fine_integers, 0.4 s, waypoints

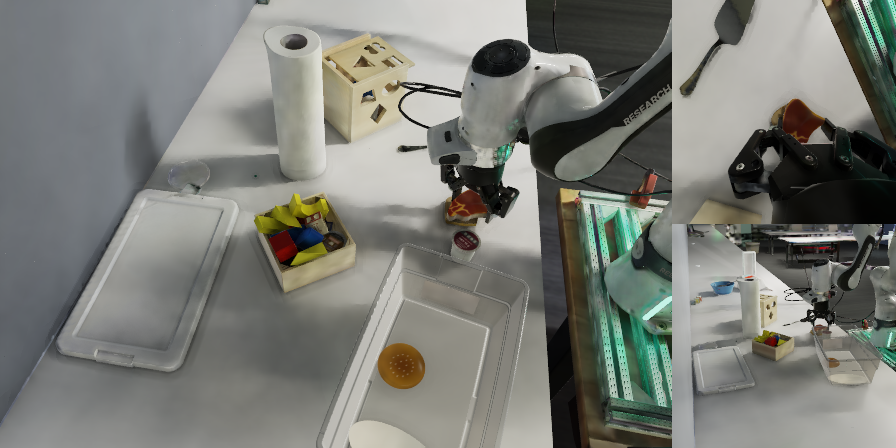R 332 -46 26, -10 -13 -99, -85 53 2, 69. Camera 458 595 725, 12 -61 -78, -98 -20 1
33177,-4584,2599,14545,-26041,995,6885

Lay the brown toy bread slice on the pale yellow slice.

33808,-4949,1870,14359,-26120,1273,8229
